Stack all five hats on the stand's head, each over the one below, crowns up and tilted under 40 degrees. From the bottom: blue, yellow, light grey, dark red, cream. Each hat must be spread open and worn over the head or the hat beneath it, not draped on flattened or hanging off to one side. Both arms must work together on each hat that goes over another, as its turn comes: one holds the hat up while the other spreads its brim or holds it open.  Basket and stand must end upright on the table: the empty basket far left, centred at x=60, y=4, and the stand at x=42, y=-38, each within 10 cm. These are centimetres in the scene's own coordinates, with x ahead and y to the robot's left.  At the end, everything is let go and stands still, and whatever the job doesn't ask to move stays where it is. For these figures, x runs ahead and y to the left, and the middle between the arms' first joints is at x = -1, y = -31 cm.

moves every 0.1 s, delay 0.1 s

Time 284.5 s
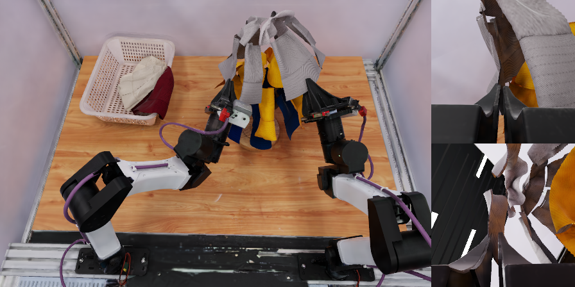C560 R554643380479447582447576536008 L509654389534456583590541485004

R503506497498514505500 L501514499504504505497
R503508497497514506500 L501517499504504506498
R503506498498511504500 L503517499503504507498
R503505498498510503500 L503517499502504507498
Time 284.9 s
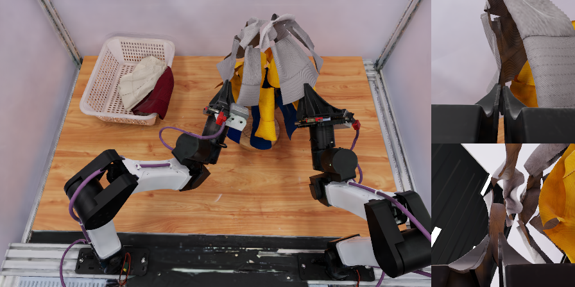C560 R554646380492449586446575539008 L508656389533454582590541486003

R502504498498509503500 L503516499502505507498
R501505497497510504500 L503517499502505507498
R501505497496510505500 L503518499502505507498
R501504498497509504500 L503517499502504507498
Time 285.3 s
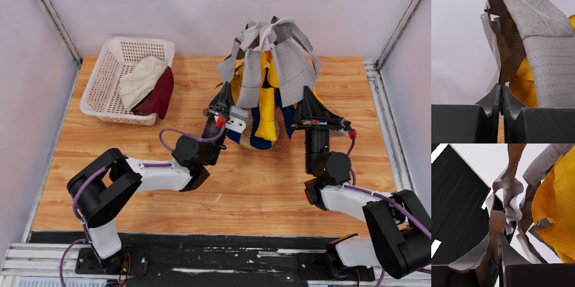C560 R555648379502453588446574540008 L508657390534453581590541486003

R500502498498505502500 L504516499502504507498
L504514499501504507498
R498498499 L503514499501504507498
R497498499 L503512499500504507498
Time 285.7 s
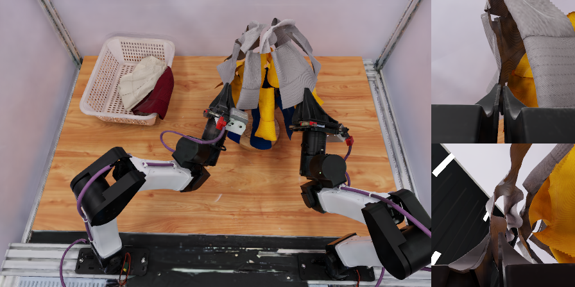C560 R556650379508456589446574541008 L508658390535452581590542486003

R497497498 L502512499500504507498
R497497499 L502511499500503506498
R498497499 L503507498500503504498
R498497499 L504503498500502503498
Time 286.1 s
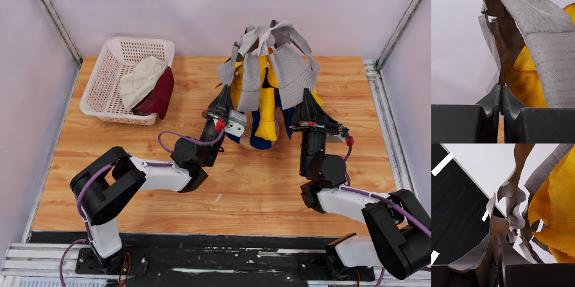C560 R556650379508456589448574541008 L508660390538453580588545485003

R498497499 L503502498
R498497499 L502501499
R498498499 L502502499
R498498499
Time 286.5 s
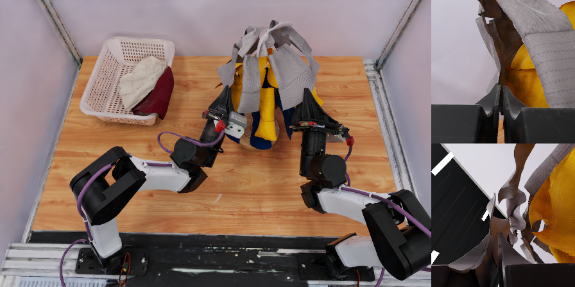C560 R556649379508456589448574542008 L508661389539453579588546484003

R498498500
R498499500
R498499500
R498499500
R498499500
R498499500
R498499500
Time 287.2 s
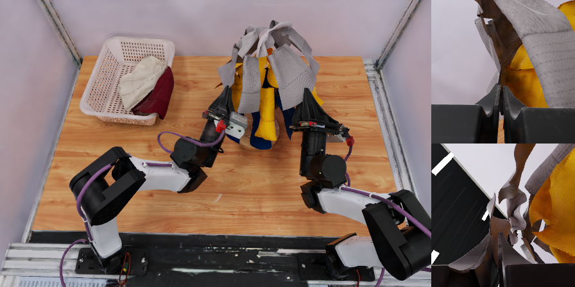C560 R556649379508455589448574542008 L509661389540453579587547484003

R498503499498504503500 L500503501501501501498
R498506498495509507500 L499504501502502501498
R499510498491514511500 L499506502502502502498
R503513499489518514500 L500507503502502503498
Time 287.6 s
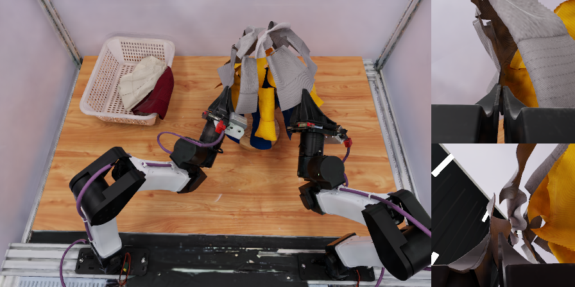C560 R554650378512458590447574541008 L508661389540453579587547484003

R504513500488520515500 L502509504502502504498
R504512501488520515500 L503510504501502504498
R504509501490517513500 L503511504501502504498
R504509500491517513500 L504513504500502505498
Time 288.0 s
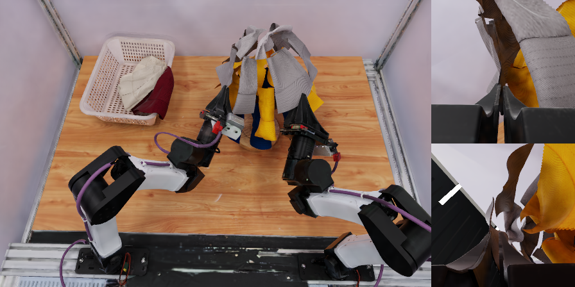C560 R555654377531470590444571542009 L507661390541452577586548484003

R503511500490517513492 L504514504500501506498
R502510501491516513492 L503515504500501506498
R502506500494512510492 L504514504500501505498
R502504499496508506492 L505513503500501505498
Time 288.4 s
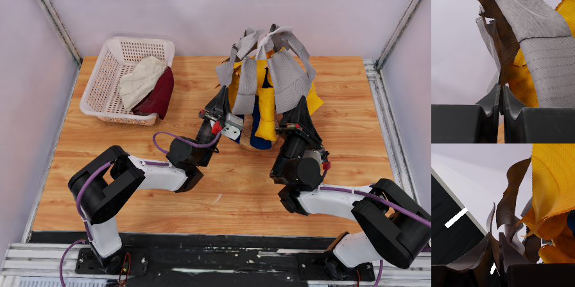C560 R555656377543480588443569544009 L507661390542452577586549484003

R502502500498505504492 L505513503500501504498
R501500500499504503492 L504513503499500504498
R500499501499503503492 L504513503499500504498
R500499501499503503492 L503512503499500504498
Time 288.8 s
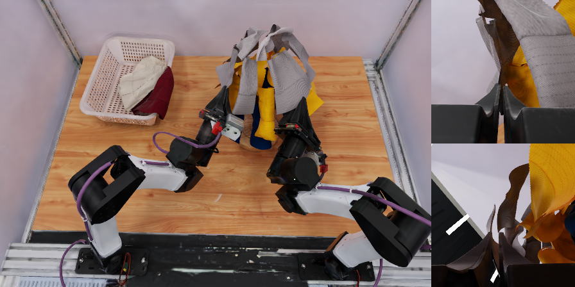C560 R555657377546483587443569545009 L507662390543452577585550483003

R500498501499503503492 L503511503499500503498
R499498500 L503510503
L503510503
L503510503499500503498
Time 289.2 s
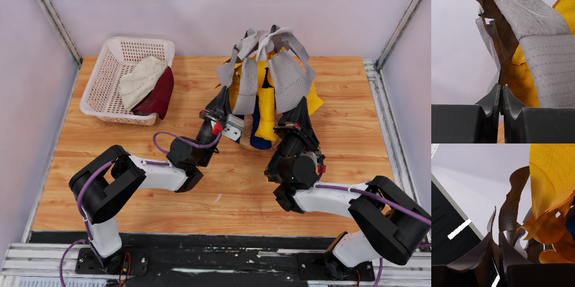C560 R555657377550485585442568546008 L507662390543452577585550484004

L503510503499500503498
L503510503499500503497
L503510503
L503510503
L503510503
L503510503
L503510503
R499500500501499499516 L503510503
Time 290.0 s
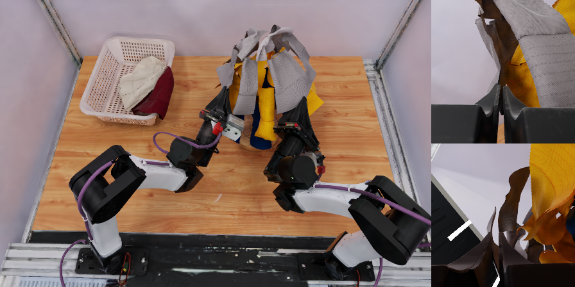C560 R556657377550485585442568546008 L507662390543452577585551484004

R499500500501499499516 L503510503
R499500500501499499515 L502510503
R500503501 L499505503
R500504502 L499503502
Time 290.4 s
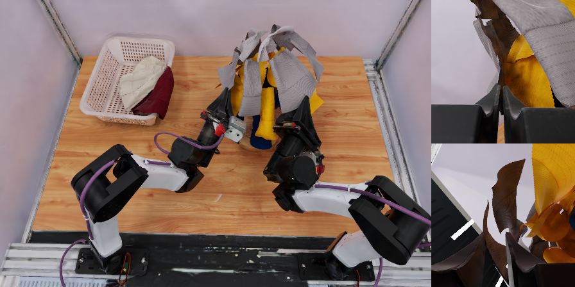C560 R555656376550484585441566547024 L508664390545454576583553483004

R500504502 L499503502
R500504502 L499503502
R500503501 L499503502
R500503501 L499503502
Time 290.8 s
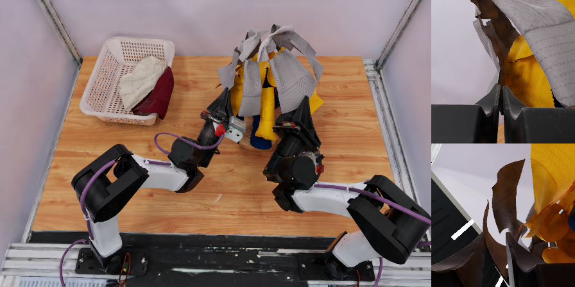C560 R555656376549484585441566547024 L508664390545453576583553483004

R501502501 L499503502
R501502501 L499503502
R501503501 L499502502
R501503500 L499502502
R500503500 L499502502
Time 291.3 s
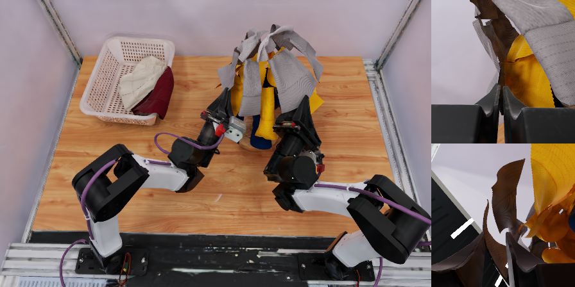C560 R555656377549483586441566546024 L508664390545453576583553483004

R500503500 L499502501
R500502500 L499501501
hold
hold
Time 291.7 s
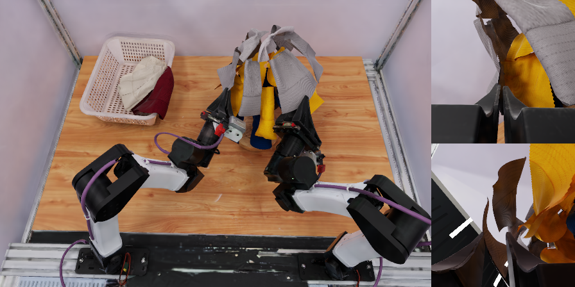C560 R555657377549483586442567546025 L508664391545454577583553483004

hold
hold
hold
hold
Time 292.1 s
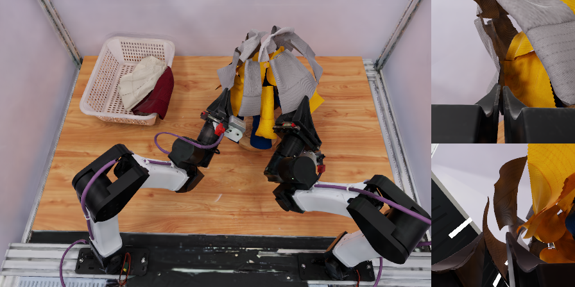C560 R555657377549483586442567546025 L508665391545454577583552483004

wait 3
R501505495497503502500 L499498499
R502510489494505505500 L498497498
R504514485492507506500 L498497498
R506516481490508506500 L498497498
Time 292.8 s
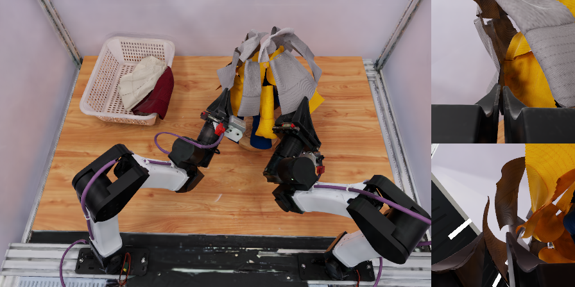C560 R554658375550486586441568545025 L508665391545455577583553483004

R510514480490504503500 L498496498
R512511478490500499500 L498495497
R513509478491494494500 L498495497
R514511480492491489500 L497491497503500498498
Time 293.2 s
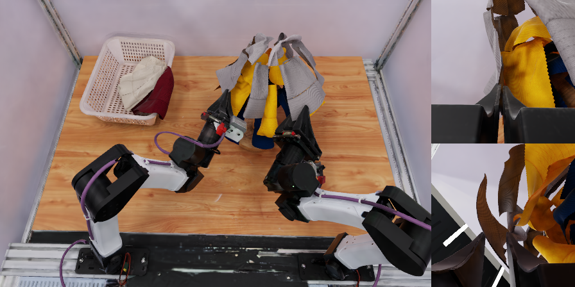C560 R555659370548491587440569540025 L508666391546457578582554482003

R515516484491488485500 L496491497502500496498
R514517485491487483500 L496491498502500496498
R515515487492488483500 L495492499502500495498
R514517490492490484500 L496492499502500496498
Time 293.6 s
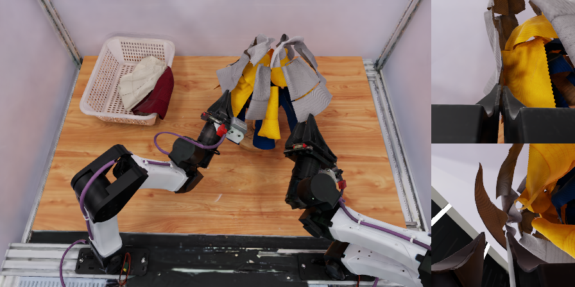C560 R557657363529488595443577528025 L509666390547457577581556482002

R512520494491493485500 L496492499502500496498
R509520498492497489500 L497493500501500496498
R509520499492499490500 L497493500501500496499
R510523501491500489500 L497492500501500496499
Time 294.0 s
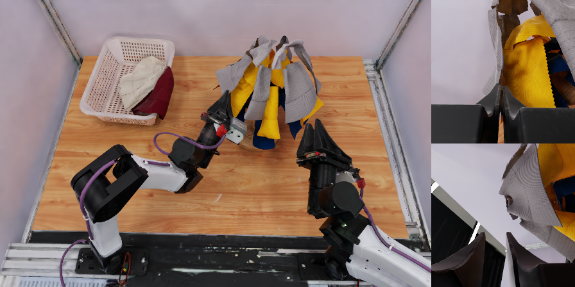C560 R558656359512485598447582520025 L508667390547457577581556482002

R514522499491500488500 L497493500501500496499
R517520497492500488500 L497493500501500496499
R515520499492501490500 L497493500501500497499
R512521502492504491500 L498493500501500497499
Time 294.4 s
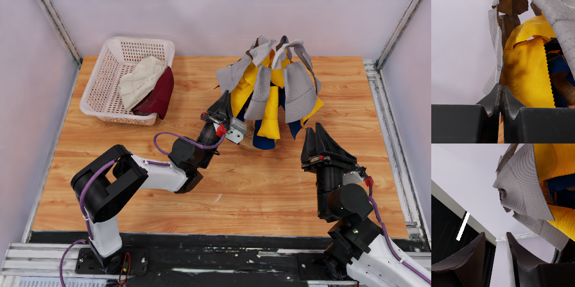C560 R560656357504485599451586515025 L508667390547457577581555481002

R510520505492506493500 L498493500
R512515505494508495500 L498493500
R516510505496510497500 L498494500
R518507504497511498500 L498494500
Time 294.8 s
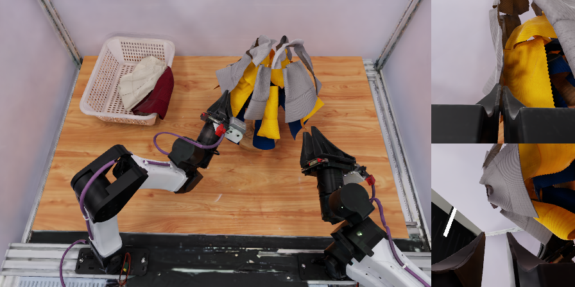C560 R558660357498490599456589509025 L508667390546457577582554481002

R518506504498511499500 L498494499
R516504503498510500500 L499494499
R514502502499508500500 L499494499
R511502502499507500500 L499494500
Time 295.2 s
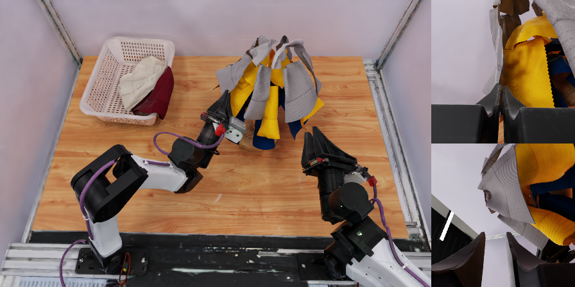C560 R560661358503491600457590509025 L508666390546457577582554481002

R508501501500504500500 L499494500
R504500500 L499494499
L499495499
L499495499
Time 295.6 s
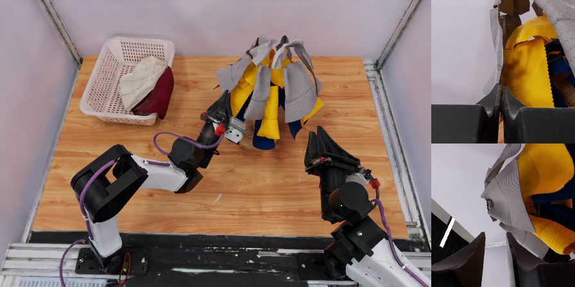C560 R562661358507492599458590511025 L508666390546457577582554481002

L499496500
L499496500
L499496499
L500496499
L500496499
L499497500
L499497500
L499497500
L500497500
L500498500
L500498500
L500498500
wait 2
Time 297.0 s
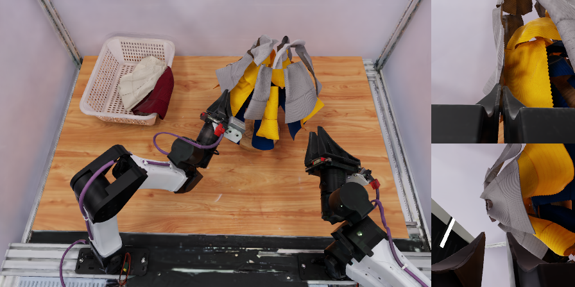C560 R562662358507492599458590511025 L508666390546456577582553481002

hold
L499501499
L499503498499499500499
L498506497
L497508497498498501499
L497509497498498501521
L497509497498498501521
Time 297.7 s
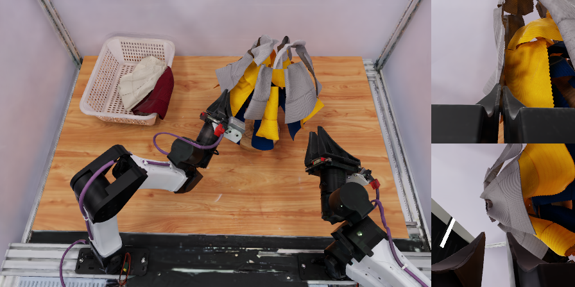C560 R562662358507492599458590511025 L508665390546455577583553482003

L497509497497498501518
L497512498497498502500
L498516500496498503500
L499518501495498503500
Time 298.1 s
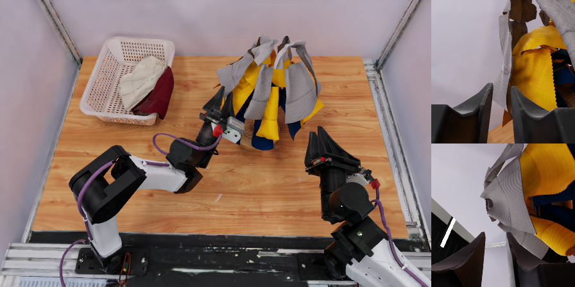C560 R562661358507491599458590511025 L508663389545453576584552482022

L499516501496498503500
L500513502497498503500
L501510502497499502500
L501508502
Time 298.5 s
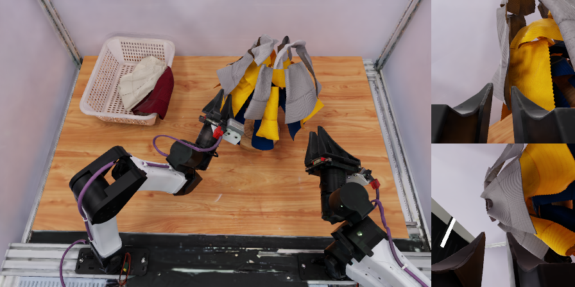C560 R562661358507491599458590511025 L507665389544455577583552483022

L502508502
L502507501
L502505501
L502504501
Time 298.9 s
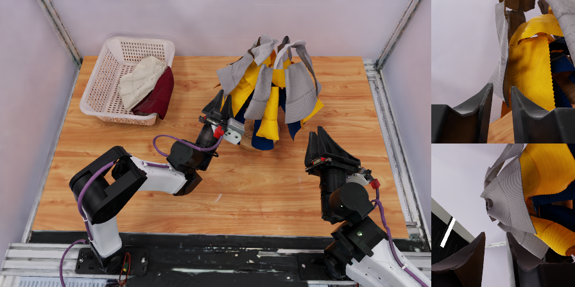C560 R562661358507491599458590511025 L507666389544456578583553483022

L502503501
L501502500
L501502500
hold
hold
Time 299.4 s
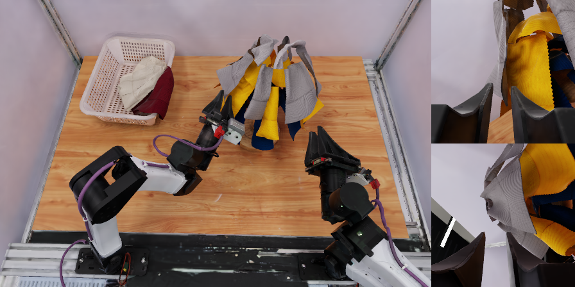C560 R562661358507491599458590511025 L507667389545457579583553482022

hold
hold
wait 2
R495501496500498493500 L496502492498500501500
R491502493499495486500 L492505484495500503500
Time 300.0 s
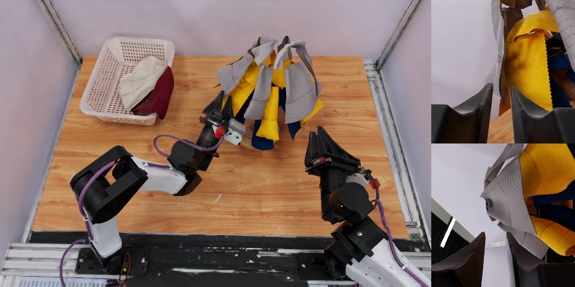C560 R562661358507491599458590511025 L507668389545458579582554482022

R487503489499493479500 L486506477492499504500
R483507489498492475500 L481496474492498502500
R481509488497491472500 L473487474492493497500
R481510489497491470500 L468489475490490495500
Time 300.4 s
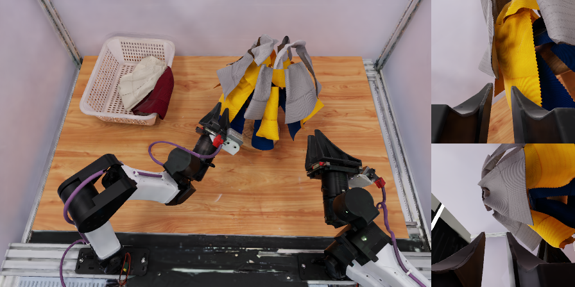C560 R559661355499489599474596511025 L503671381546467582580556478022

R483508488497492470500 L461494477488485493500
R484505488498492471500 L456495478486481492500
R488500490498494478500 L464496486489484493500
R489499491500494479500 L460499490489483492500
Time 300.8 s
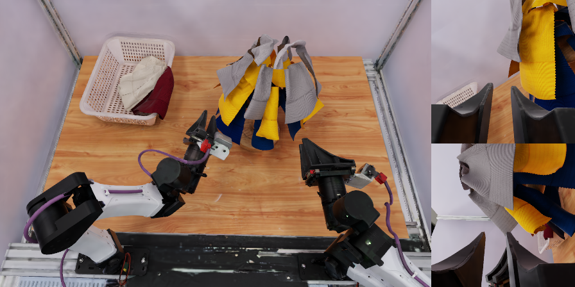C560 R553664352488492599499600507025 L494667373533473590586548483022

R488500492500494478500 L455505493488482491500
R490499494500495482500 L463508495490485493500
R488499495502495482505 L460506497492486489508
R486500497503495482505 L458507501493487487508
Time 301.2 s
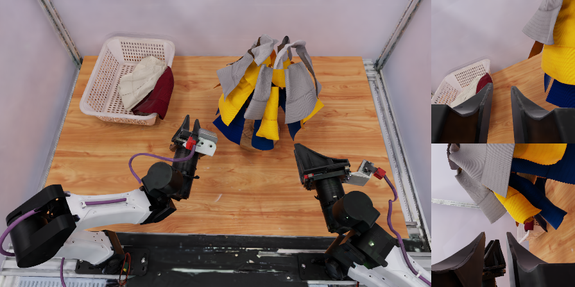C560 R550666350482494598515598508026 L483668371517478596591540492023

R486501498503495483500 L460510503493488489506
R483502500503495482500 L455508506494488486500
R483502501505495482500 L453508509494487485500
R483501501505495484500 L456511508494488486500
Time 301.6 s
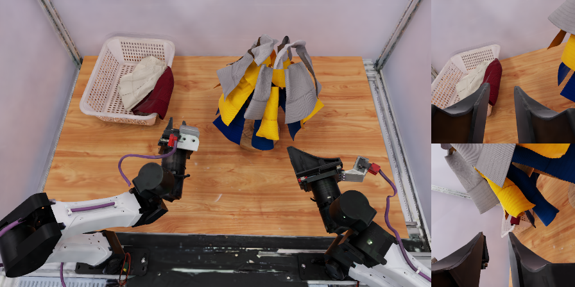C560 R545668349476497597532594511029 L472671371504483598596529501029

R483501501506495483500 L456512508494488485500
R482503501506495482500 L455513508494488485500
R483504501505495483500 L458514508495489486500
R482507501505494482500 L456514507494489486500
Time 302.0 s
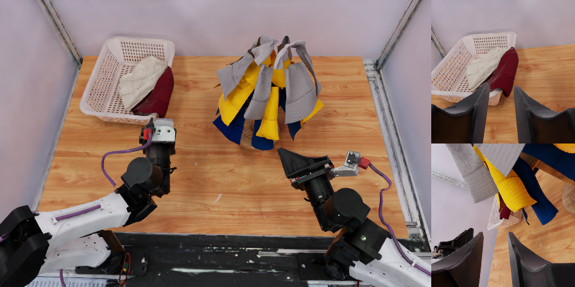C560 R541669349471496596544588517029 L461673373491487599598517511029

R482507502505494482500 L457515507494490485500
R483505501505495484500 L460515507494491487500
R479508501505494481500 L475512504496495491500
R477508500506493480500 L492511503496500495500
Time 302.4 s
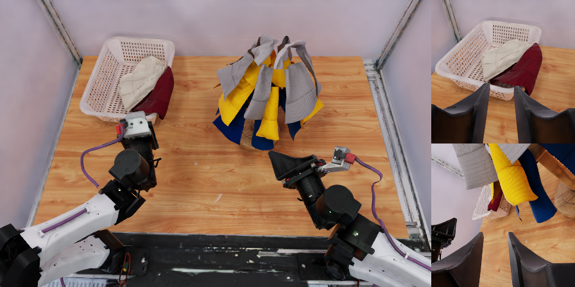C560 R535673350465499593559577523029 L446675375475493597597502525029

R476507501507493477500 L501508501497502498500
R475506502508492477500 L501504501
R482499501507494484500
R484493502508495486500
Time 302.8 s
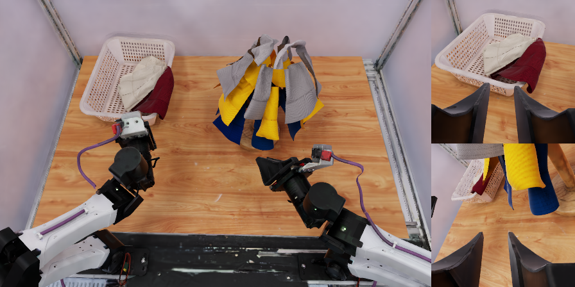C560 R528681350458506590574559531029 L446678375476496597597502524029

R485488501508495489500
R483487502508495489500 L499498501
R486487502506497493500 L499497501
R488485502505497494500 L499498500
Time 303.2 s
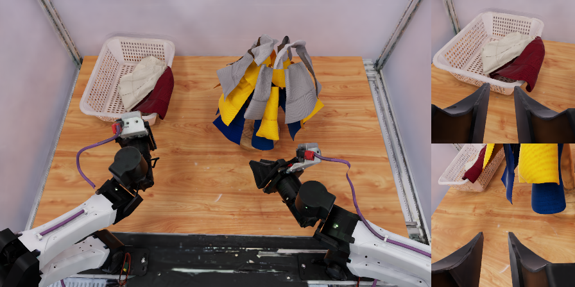C560 R525683349454509589580548536029 L446678375477497597597502523029

R490484502505498496500 L499498500
R489484503505498496500 L499498500
R488487503505497495500
R487489502505497494500
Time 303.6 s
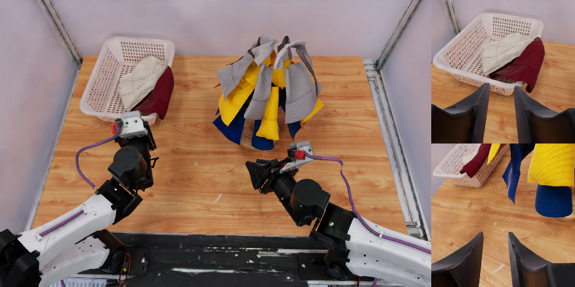C560 R523684349453510588582541540029 L446678375477497597597501523029

R489486502505498496500
R491482502504499499500
R494481503504500502500
R496481503503500503500
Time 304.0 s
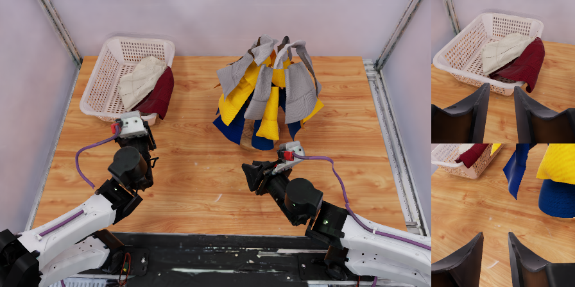C560 R520686349451513586584533543029 L446678375477497597597501523029

R496481502503500504500
R496482502502500504500
R497484502502501504500
R498489501501501503500
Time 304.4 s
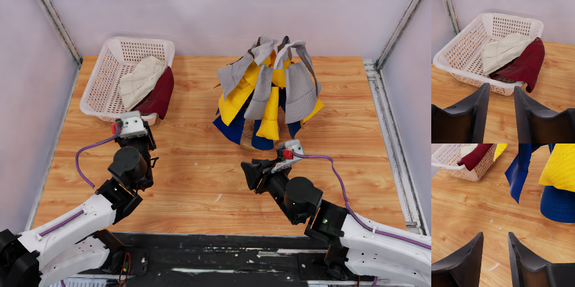C560 R519683350451511586584534544029 L446678375477497597597501523029

R499496501
hold
hold
hold
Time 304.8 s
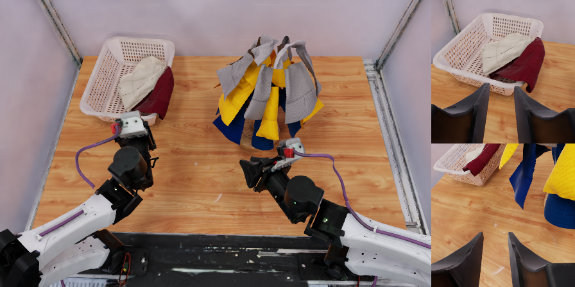C560 R519681350450510586583534544029 L446678375477497597597501523029

hold
hold
R488506505502500496507 L491501505498505500500
R474511509503500493507 L481504510496509500500
R463514512505500490505 L474506513495514500500
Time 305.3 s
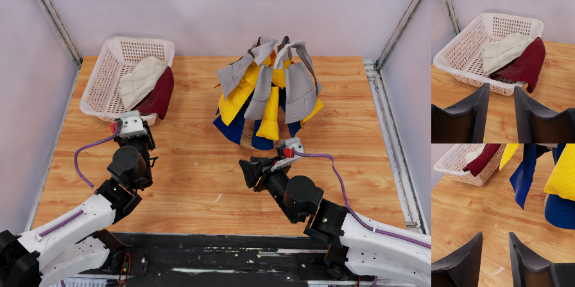C560 R516682351450509586583533544036 L442678377477497597597502523029

R471513510505501491500 L487507510495515500500
R474507510507502492500 L497512510493520500500
R474498512509502494500 L499515512491522500500
R465500516509502492500 L491513514491523500500
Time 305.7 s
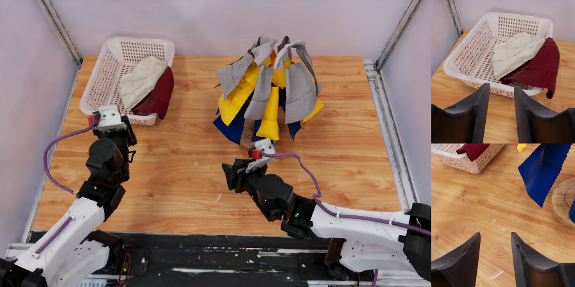C560 R505689353451514586586522546036 L433680380486502599599503514029

R474504512507501492500 L495506511494519499500
R476506512507502492500 L500501512496522498500
R475506513507502492500 L500501514496524498500
R467508515508502490500 L491500515495524499500
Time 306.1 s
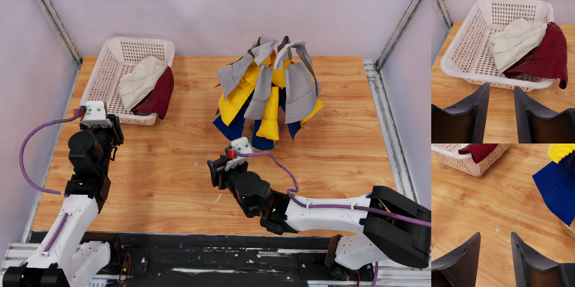C560 R495693357452514587588512546036 L425684383498510599600502502029

R465513518507502489500 L484500517495525500500
R467514521507502489500 L487499517495528500500
R474510520506502491500 L491498515496527501500
R476510523505503492500 L489499515496528501500
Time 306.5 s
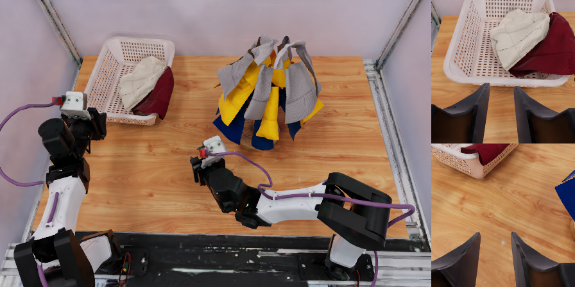C560 R482698363454514587588501547036 L413686389513518598599499487029

R478510526505504492500 L487500515496529501500
R482509524504504493500 L489500512497525501500
R482513527504504492500 L498501505498519501500
R484515530504504492500 L512500498500514501500
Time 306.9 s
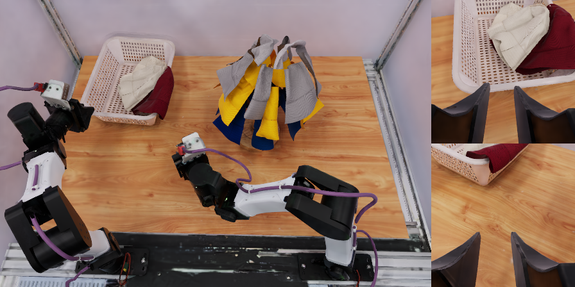C560 R473701368455513588589494546036 L405687394530523593595497470029

R487512529503504493500 L515496497501510501500
R486514529503504492500 L510495499501507501500
R488514527503504492500 L508494500501505501500
R486514526502504492500 L507494501501505501500
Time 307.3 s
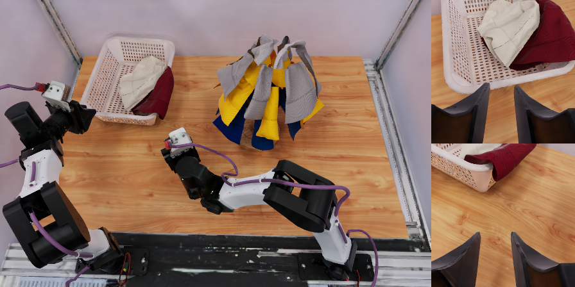C560 R465704376458511590589490544036 L408687393535523591593497464029

R494515520501504492500 L505495501502503501500
R499516517500504491500 L503497500
R501514516500503491500 L502500500
R500514516500503492500
